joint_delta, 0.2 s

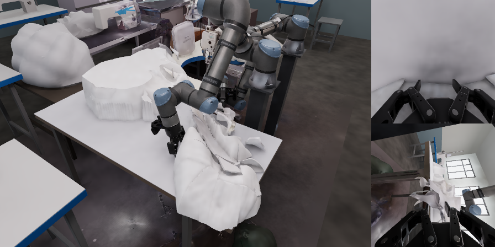R joints -15 -183 -65 61 133 -91, 156 459 -14, -47 88 -10, 2 12 99, 47. L joints -8 -139 -98 -40 104 66, 151 897 -17, -25 -7 -97, 27 -96 0, 88. Camera -351 1600 810, 44 -66 -61, -83 -56 1

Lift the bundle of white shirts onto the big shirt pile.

R498508486507493501461 L514506488504499494500
